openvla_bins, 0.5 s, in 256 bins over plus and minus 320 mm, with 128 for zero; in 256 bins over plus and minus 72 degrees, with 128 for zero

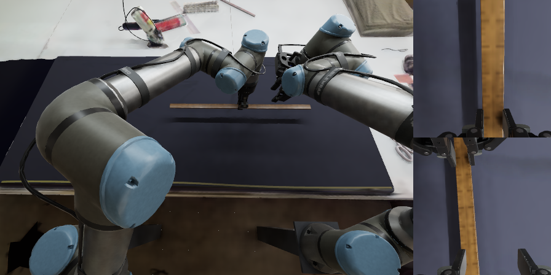R 285 -183 761, -26 37 89, 9 -91 40, 58. L 147 -142 788, 1 42 91, 2 -91 42, 23. Camera 762, -1 -42 -91

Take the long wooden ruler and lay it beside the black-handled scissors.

127 132 127 127 128 125 168 128 128 128 128 128 128 1
